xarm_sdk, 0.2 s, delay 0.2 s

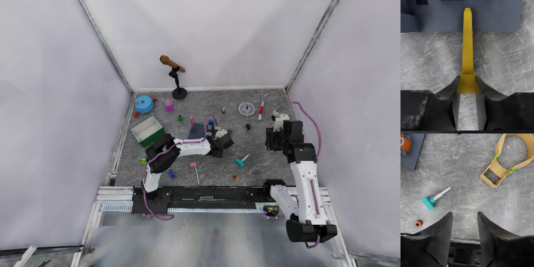R 203 -294 222, 67 7 -74, 10 -100 0, 37. L 234 -45 27, 48 -12 -87, -27 -96 -1, 18. Camera -173 0 971, 50 5 -87, 1 -100 -5
right.set_servo_cartesian([203.0, -294.1, 222.2, 179.9, -42.2, 5.7])
right.set_gripper_position(373)
left.set_servo_cartesian([233.9, -44.5, 26.9, -179.0, -29.5, -15.9])
left.set_gripper_position(179)

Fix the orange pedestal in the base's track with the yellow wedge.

right.set_servo_cartesian([212.1, -294.8, 236.5, 179.1, -45.2, 5.8])
right.set_gripper_position(369)
left.set_servo_cartesian([234.4, -45.3, 31.6, -179.6, -30.0, -15.7])
left.set_gripper_position(0)
